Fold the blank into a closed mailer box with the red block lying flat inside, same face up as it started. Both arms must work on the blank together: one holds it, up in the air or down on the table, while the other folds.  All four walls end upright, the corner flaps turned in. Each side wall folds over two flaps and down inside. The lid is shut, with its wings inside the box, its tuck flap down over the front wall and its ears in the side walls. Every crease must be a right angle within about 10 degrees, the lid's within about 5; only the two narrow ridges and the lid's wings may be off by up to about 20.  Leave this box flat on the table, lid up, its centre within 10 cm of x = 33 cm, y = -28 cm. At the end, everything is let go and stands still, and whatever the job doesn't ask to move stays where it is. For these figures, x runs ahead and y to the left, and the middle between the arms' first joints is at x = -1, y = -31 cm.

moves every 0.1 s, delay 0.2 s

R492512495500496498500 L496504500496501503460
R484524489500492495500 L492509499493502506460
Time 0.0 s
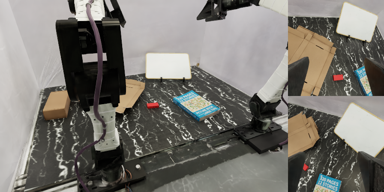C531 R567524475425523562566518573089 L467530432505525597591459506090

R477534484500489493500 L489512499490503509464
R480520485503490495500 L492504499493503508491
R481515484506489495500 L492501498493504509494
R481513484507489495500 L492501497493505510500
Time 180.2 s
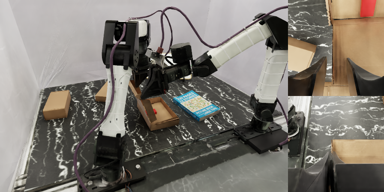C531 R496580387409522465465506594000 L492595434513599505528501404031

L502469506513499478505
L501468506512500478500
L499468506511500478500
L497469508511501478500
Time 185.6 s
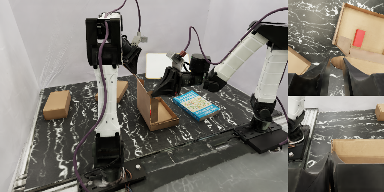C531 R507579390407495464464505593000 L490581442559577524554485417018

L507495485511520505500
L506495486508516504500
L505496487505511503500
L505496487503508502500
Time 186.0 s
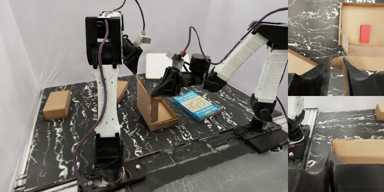C531 R507579390407495464464505593000 L491580441560577522536498407018

L504496488501505502500
L504496488500504502500
L504496488500503502500
L504496489500503502500
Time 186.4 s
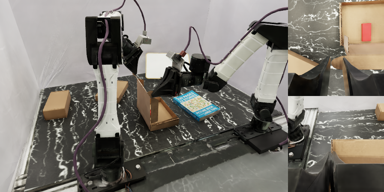C531 R507579390407495464464505593000 L491580441561576521531502405018

L503496491
L501497497
hold
L497504501
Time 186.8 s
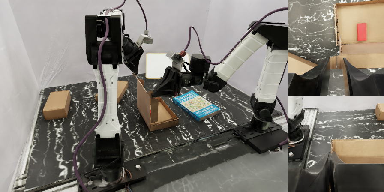C531 R507579390407495464464505593000 L493579438561577520528502404018

L498504502
L498503502
L499502502
L499502502
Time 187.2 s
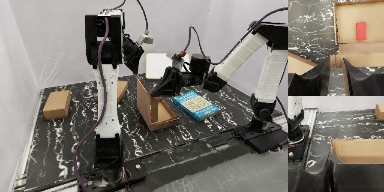C531 R507579390407495464464505593000 L492579437561577519528502404018

L500501502
L500501502
L500501502
L500501502
L500496502500499500512
L500490502500499500512
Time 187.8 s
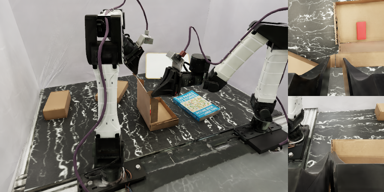C531 R507579390407495464464505593000 L492579437560578519528502404018

L497486503500500500519
L493483504500500500511
L488493506498495502508
L482506507496491505500
